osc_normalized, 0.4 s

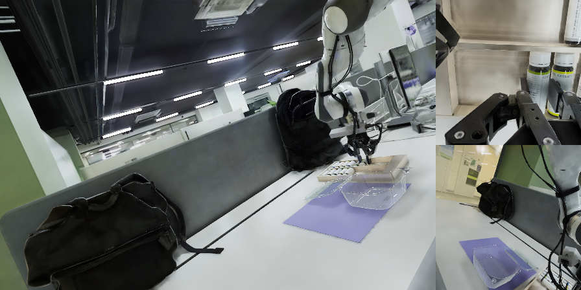R 558 -362 29, 2 4 -100, 100 6 2, 23. Camera 60 579 377, 86 -51 -5, -49 -79 -38

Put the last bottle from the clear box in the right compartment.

[0.001, -0.004, 0.001, 0.007, -0.002, -0.002, 0.99]
